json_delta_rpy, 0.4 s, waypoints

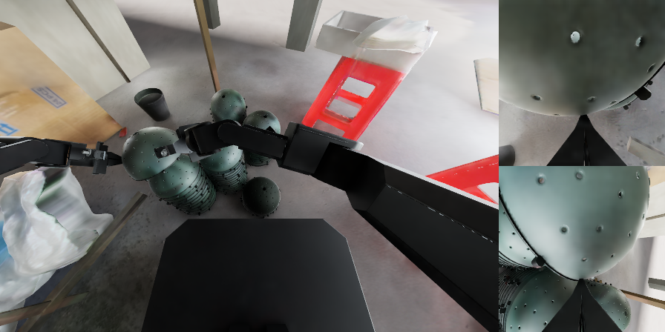R 513 234 398, 39 66 -64, 68 27 69, 0. L 486 457 335, 29 -64 -71, -92 2 -39, 0. Base. Camera 218 22 771, 50 0 -87, 0 -100 0

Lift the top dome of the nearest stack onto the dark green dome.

{"right": {"position": {"x": -8.2, "y": -13.8, "z": 7.4}, "rotation": {"roll": 0.1, "pitch": -0.6, "yaw": 1.8}}, "left": {"position": {"x": -1.0, "y": -17.1, "z": 9.9}, "rotation": {"roll": 0.5, "pitch": -0.8, "yaw": -1.1}}}
